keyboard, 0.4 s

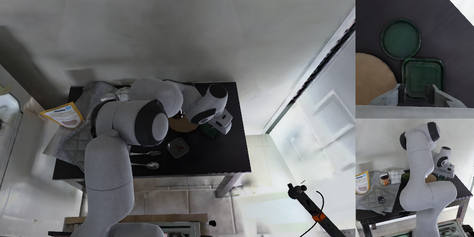R 146 1060 520, -1 100 1, 76 2 -66, 30. Camera 1105, 0 89 46, 100 0 0

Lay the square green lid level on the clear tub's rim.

> s1
